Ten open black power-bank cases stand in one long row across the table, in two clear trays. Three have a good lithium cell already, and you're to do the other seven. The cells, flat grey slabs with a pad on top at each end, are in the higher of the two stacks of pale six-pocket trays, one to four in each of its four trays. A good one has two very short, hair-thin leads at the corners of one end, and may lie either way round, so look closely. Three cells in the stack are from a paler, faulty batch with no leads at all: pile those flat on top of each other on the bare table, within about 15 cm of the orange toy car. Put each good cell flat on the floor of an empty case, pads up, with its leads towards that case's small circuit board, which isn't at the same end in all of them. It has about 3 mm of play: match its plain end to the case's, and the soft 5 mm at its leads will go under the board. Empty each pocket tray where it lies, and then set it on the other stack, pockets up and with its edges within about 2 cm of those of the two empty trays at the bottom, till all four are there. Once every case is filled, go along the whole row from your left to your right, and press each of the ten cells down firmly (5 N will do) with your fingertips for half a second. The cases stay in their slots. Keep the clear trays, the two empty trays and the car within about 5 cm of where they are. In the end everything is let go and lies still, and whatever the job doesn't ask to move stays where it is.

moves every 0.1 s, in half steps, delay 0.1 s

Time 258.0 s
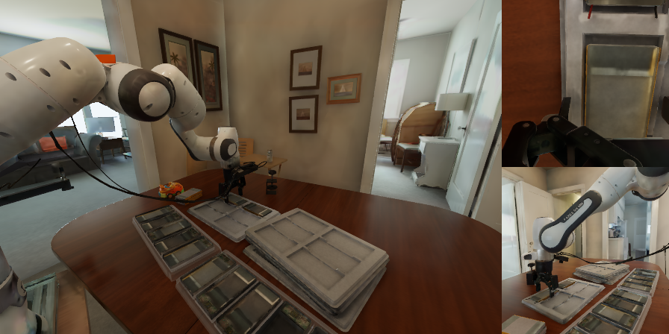C517 R477608471505600504434507426088e431490370

R497498496
R497498496
R497498496
R497498496
R497498496
R499498494
R499498494
R499498494
R499498494
R499498494
R499498494
R499498494500500500460
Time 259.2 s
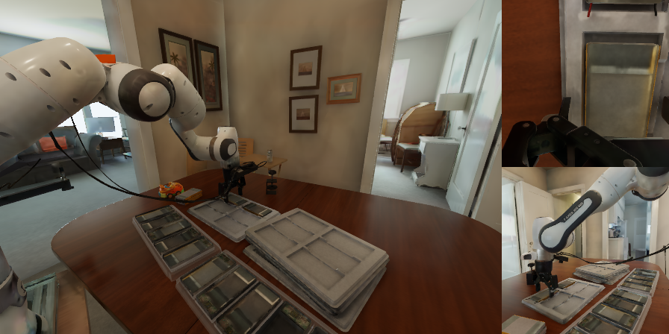C517 R476608471505600504433507426088e431490370

R499496496500500500460
R499496496500500500460
R500496498500500500468
R500500498500500500477
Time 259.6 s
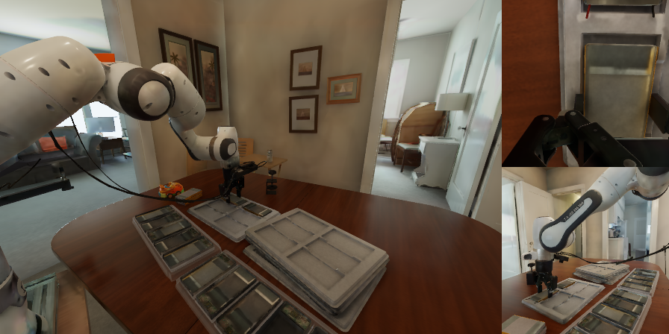C517 R476608471506600504433507426064e431489370

R498504498500500500483
R500502500500500500483
R500502500500500500483
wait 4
R500490500
R500478500
R500444498500504500490
R501410496500506500490
R508392460498516500490
